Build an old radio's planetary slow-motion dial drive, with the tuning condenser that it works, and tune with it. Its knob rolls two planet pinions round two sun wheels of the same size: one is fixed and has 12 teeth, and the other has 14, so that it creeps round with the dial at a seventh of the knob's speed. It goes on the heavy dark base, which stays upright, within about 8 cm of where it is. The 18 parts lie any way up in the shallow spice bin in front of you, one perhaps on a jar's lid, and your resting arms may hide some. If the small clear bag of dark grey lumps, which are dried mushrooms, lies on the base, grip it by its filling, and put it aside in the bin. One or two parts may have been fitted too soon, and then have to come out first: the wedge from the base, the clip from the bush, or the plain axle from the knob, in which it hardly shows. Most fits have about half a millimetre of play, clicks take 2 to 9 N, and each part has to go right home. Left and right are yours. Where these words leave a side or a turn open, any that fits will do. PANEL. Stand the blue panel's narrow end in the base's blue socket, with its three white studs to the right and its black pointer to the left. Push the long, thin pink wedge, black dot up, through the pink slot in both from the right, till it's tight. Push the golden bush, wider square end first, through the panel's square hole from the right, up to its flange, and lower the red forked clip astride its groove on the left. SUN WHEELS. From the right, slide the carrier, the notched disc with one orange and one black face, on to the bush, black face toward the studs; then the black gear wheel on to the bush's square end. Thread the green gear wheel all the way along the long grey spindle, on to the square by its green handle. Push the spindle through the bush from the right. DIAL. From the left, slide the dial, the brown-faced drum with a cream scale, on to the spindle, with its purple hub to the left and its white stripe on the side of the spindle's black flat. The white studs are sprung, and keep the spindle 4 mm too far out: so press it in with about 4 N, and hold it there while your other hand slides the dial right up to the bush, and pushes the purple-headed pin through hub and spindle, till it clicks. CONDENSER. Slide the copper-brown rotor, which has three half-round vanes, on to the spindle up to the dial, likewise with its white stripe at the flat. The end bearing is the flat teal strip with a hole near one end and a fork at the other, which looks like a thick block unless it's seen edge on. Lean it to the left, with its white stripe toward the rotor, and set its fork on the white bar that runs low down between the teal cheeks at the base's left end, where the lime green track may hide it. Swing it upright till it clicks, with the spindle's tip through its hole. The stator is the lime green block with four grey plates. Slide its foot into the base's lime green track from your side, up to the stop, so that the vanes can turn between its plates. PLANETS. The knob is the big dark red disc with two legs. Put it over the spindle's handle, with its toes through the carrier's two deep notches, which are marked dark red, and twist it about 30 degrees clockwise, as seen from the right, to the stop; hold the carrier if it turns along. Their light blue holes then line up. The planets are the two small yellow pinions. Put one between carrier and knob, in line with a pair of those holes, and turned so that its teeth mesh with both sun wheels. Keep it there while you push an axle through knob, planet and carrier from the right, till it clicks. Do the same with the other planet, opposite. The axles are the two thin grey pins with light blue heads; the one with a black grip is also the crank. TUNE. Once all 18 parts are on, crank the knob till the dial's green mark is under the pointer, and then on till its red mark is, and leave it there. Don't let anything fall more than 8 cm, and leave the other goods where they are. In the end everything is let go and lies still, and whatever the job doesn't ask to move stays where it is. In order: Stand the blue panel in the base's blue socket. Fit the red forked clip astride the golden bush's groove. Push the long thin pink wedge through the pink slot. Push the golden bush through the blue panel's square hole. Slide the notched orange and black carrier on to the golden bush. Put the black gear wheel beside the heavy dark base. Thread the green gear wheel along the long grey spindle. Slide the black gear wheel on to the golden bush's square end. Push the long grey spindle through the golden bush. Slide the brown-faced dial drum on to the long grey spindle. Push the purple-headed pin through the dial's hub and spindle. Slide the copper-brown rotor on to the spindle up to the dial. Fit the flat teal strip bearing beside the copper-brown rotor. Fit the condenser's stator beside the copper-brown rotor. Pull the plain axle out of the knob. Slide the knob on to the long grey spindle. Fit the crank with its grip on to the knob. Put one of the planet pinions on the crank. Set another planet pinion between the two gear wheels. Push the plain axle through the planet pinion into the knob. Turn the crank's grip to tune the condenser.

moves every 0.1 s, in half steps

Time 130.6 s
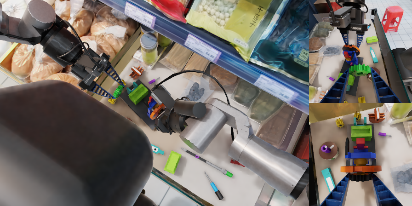C570 R506699313465587535572501570042e569609244 L472672322571556458447505415043e377589331

R496500505
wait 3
R497498502
R495498503
R495500503
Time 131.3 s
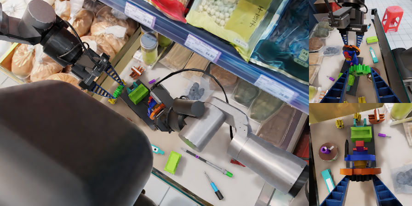C570 R506699314465587536572500570042e569610245 L472672322571556458447505415043e377589331

R495500503
R497500502
hold
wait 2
R497500499500500500514
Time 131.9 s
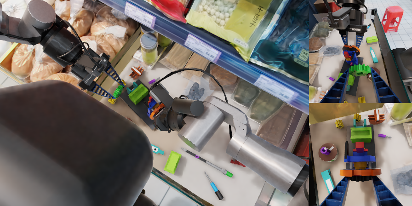C570 R505699314465587536572500570043e569610245 L472672322571556458447505415043e377589331

R497500499500500500513
R498498501500500500510
R500498500
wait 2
R502496499
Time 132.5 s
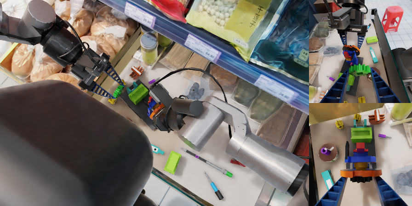C570 R505698314465587535572501570054e569610245 L472672322571556458447505415043e377589331

R503494498
R508486494
R510478490
R512480492
